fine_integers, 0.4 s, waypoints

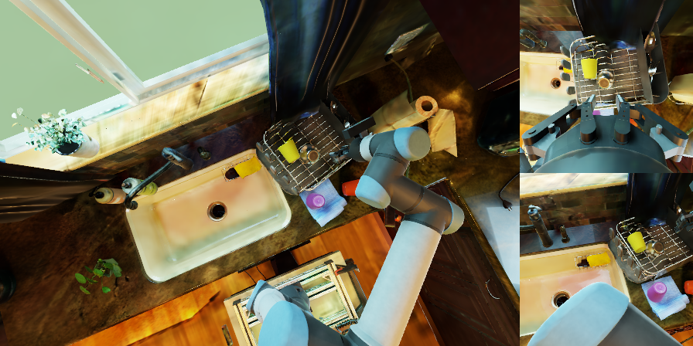R 517 -365 283, 23 14 -96, 10 -99 -12, 42. Camera 462 -41 1032, 13 -5 -99, -40 -92 0
51720,-36506,28296,-29894,-1258,-3591,4232

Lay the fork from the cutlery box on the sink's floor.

59739,-50740,25134,-29362,-6312,-5769,4250
